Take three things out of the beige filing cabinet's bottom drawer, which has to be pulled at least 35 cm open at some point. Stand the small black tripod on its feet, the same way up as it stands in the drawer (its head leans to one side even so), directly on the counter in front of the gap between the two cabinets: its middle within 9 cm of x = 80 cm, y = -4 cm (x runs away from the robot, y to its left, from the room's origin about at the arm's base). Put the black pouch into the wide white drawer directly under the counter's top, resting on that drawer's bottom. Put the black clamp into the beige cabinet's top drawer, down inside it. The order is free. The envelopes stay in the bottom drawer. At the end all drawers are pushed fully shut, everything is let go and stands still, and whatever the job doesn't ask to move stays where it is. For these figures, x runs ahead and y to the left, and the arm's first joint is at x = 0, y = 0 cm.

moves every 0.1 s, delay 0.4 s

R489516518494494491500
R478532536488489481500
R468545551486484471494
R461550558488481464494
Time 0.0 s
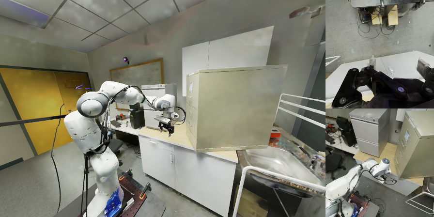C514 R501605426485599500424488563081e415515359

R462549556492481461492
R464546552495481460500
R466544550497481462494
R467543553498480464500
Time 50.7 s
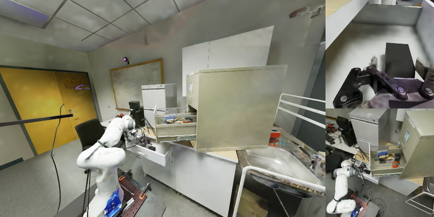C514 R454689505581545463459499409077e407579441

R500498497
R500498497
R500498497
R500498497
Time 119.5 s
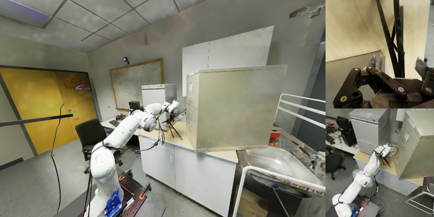C514 R519624528478592533427507432076e462560410

R494464470
R485471466
R474478460500499502505
R467483455500499502505
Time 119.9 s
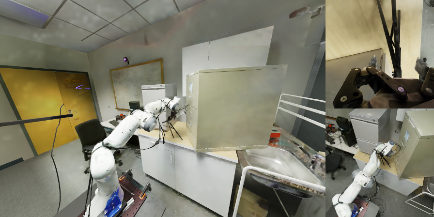C514 R523612524479592533427507432076e462558409

R471490463
R478497472
R484501482
R488504489
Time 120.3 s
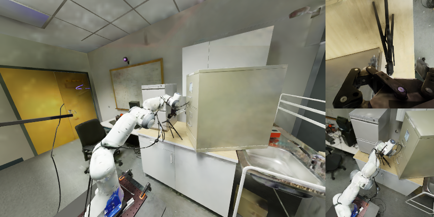C514 R522603517479592532426507433079e460550403

R490503493503499500500
R492502495503499500500
R492502493
R491505493
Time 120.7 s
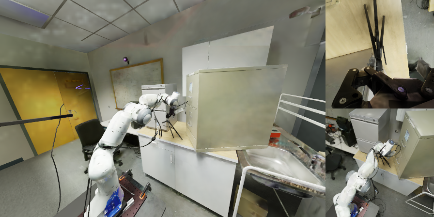C514 R518601510479593531426505433081e456541397

R492509496
R494510499
R497507501
R500504502
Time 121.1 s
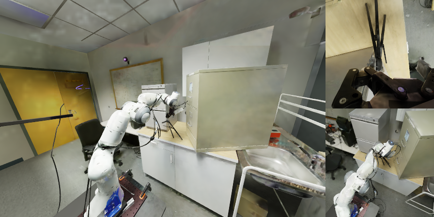C514 R517599509480592534426509433081e454538395

R502500502
R502498502
R502498502
R502498502
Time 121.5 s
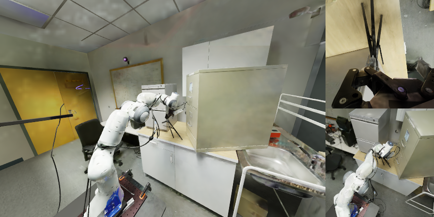C514 R515601508479592532427507432081e453537394

R502498502
R502498502
R502499502
R501500502
hold
R500502501
R500502501
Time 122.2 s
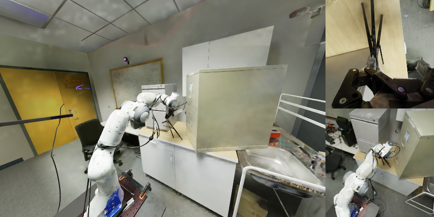C514 R515601508479592533427508432081e453537394

R500502501
hold
hold
hold
hold
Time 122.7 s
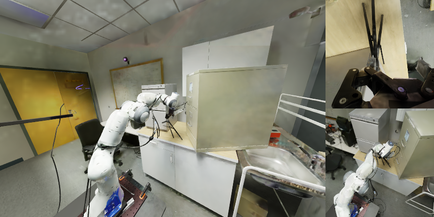C514 R516601508479592533427508432081e454537394

hold
hold
hold
hold
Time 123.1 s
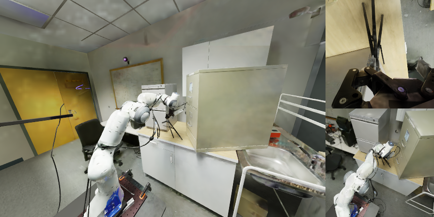C514 R516601509479592533427507432081e454538394

hold
hold
hold
hold
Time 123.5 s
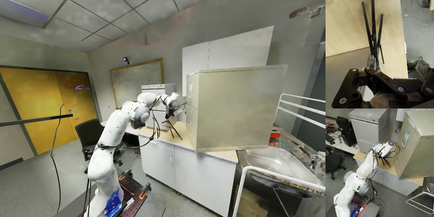C514 R515601509479592533427507432081e454538394

hold
hold
hold
hold
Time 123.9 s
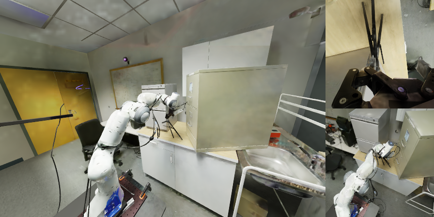C514 R515601509479592533427507432081e454538394

hold
hold
hold
hold
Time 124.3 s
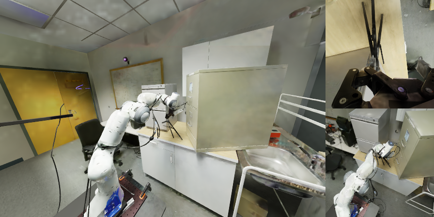C514 R515601509479592533427507432081e454538394

done
